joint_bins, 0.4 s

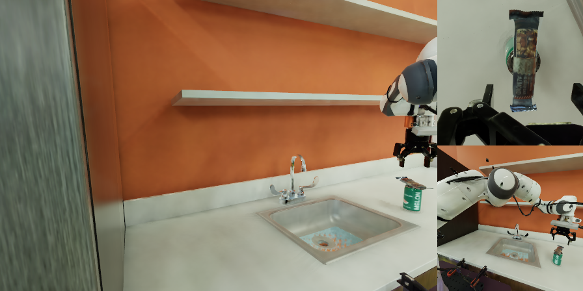R joints -45 51 -17 -60 14 110 -29, 450 -632 186, 1 -1 -100, 55 83 -1, 84. Camera -45 457 415, 92 -38 -13, -38 -92 -3

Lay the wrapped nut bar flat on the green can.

128 127 128 130 127 126 128 254
